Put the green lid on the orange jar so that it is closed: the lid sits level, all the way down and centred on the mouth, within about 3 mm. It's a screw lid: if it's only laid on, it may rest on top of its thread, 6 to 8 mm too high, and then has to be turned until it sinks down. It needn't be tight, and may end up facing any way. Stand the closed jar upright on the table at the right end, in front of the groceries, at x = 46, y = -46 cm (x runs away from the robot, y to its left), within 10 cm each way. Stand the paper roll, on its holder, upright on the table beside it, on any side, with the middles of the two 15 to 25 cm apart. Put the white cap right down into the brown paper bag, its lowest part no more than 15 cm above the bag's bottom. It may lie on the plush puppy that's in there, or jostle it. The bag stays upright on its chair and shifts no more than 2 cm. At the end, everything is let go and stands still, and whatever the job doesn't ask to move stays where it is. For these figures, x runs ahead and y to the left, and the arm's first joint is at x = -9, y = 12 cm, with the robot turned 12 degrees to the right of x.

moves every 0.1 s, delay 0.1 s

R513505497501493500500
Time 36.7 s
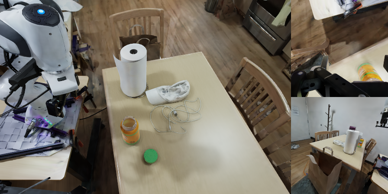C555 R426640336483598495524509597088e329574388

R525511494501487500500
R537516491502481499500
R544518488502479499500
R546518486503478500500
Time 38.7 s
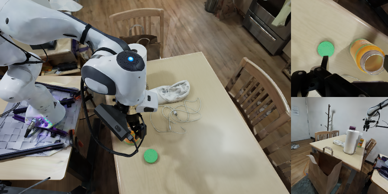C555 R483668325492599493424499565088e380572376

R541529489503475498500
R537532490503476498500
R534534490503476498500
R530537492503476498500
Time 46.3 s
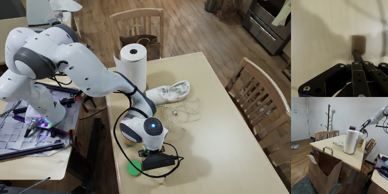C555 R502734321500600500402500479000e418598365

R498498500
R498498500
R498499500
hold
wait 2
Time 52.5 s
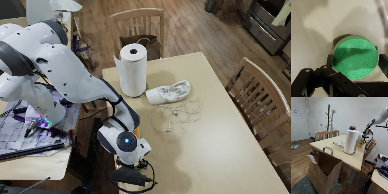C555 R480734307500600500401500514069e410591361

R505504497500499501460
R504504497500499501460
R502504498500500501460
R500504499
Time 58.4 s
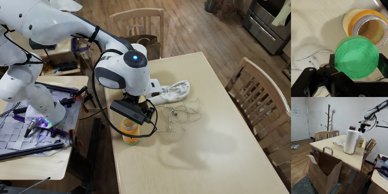C555 R487680350500600500413500549069e380572379

R498499499
R501501498
R502502498
R503502498
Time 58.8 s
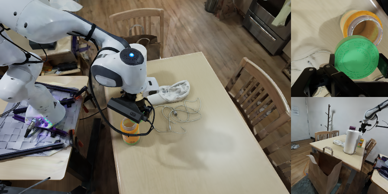C555 R486680350500600500413500549069e377571379

R503502499
R503502499
R503502499
R503502499
R504501499
R504500499
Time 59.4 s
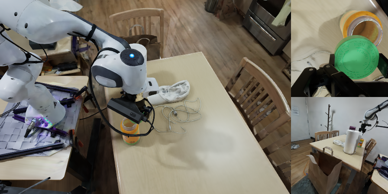C555 R486680350500600500413499549069e378571379

R504499499
R504499499
R503499499
hold
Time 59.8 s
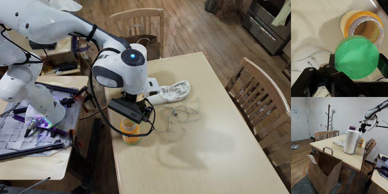C555 R486680350500600500413500549069e378571379

hold
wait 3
R488502499
R479504497
R473505497
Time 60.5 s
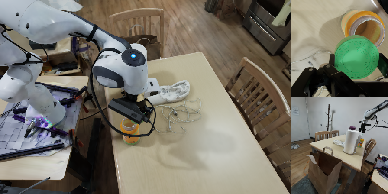C555 R487680350499600500413500549069e378571379

R475503498
R476504500
R479505500
R480507500
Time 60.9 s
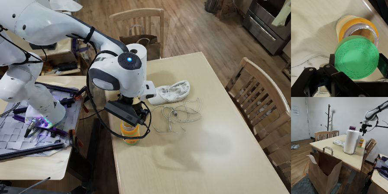C555 R482682349498600500413498550069e376571379

R482507500
R485504500
R488504500
R490505500500498497490
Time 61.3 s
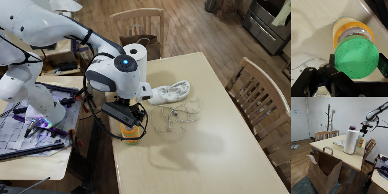C555 R479685349498600500413498550069e375570379

R491507499
R492508499
R492506500
R493504500
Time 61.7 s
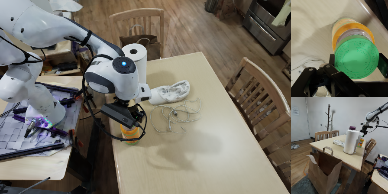C555 R478687348498600500413498549069e375570379

R494502500
R495501500
R495500500
R494500500
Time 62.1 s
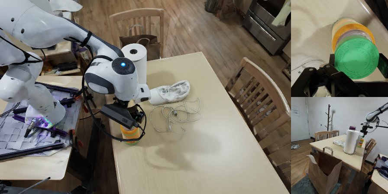C555 R478687348499600500413499549069e374570379

R495499501
R497498502
R499498502
R500499502
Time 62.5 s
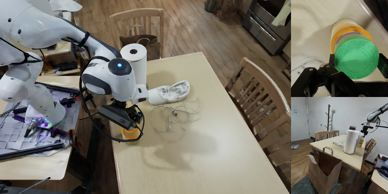C555 R476687348500600500412500548069e373570379

hold
hold
hold
hold
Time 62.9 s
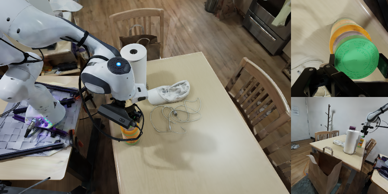C555 R476687348500600500412500548069e372570379

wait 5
R502504501
R503507501
R503510501
R502512501
R501509501
R501509501
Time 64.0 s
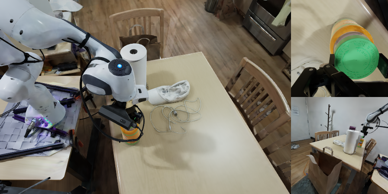C555 R477689348500600500412500548069e374570379

R501508501
R501506501
R501508501
R501509501
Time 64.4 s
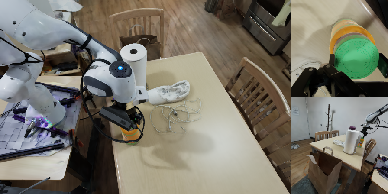C555 R477691348500600500412500548069e375570379

R500510501
R500510501
R500510501
R500509501
R500509501
R500509501
R500509501
R500509501
R500509501
R499509501
R499509501
R499509501
R499509501
R500509501
R500509501500524501490
R500509500500548501490
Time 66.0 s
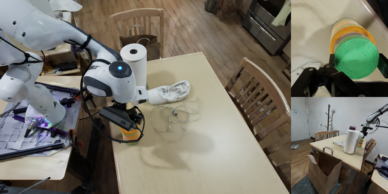C555 R477691348501600500414501550069e375570379

R500509500500563501490
R499509501500553502490
R499510501500558502490
R499509500501565502490
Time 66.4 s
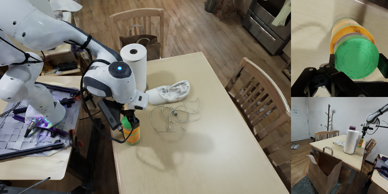C555 R477691348502600500449501586069e375570379

R499509500501571502490
R499509500500555502490
R499509501500557502490
R499509501501564502490
